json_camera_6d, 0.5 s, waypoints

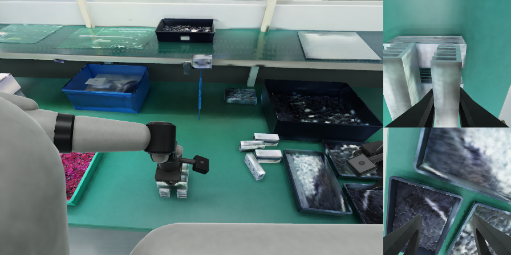R 485 137 526, 1 71 71, -25 -69 69, 55. L -62 163 589, 0 71 71, -5 71 -70, 24. Base. Camera 614, 0 -70 -72
{"right": {"position": [0.485, 0.137, 0.526], "rotation": [-0.969, 0.178, -0.170, -0.246, -0.685, 0.685], "gripper": 0.055}, "left": {"position": [-0.062, 0.163, 0.589], "rotation": [0.999, 0.039, -0.037, -0.054, 0.707, -0.705], "gripper": 0.024}, "base": [0.000, 0.000, 0.000]}

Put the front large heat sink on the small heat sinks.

{"right": {"position": [0.485, 0.138, 0.526], "rotation": [-0.971, 0.172, -0.163, -0.237, -0.685, 0.689], "gripper": 0.056}, "left": {"position": [-0.061, 0.164, 0.591], "rotation": [0.999, 0.039, -0.037, -0.054, 0.707, -0.706], "gripper": 0.035}, "base": [0.000, 0.000, 0.000]}
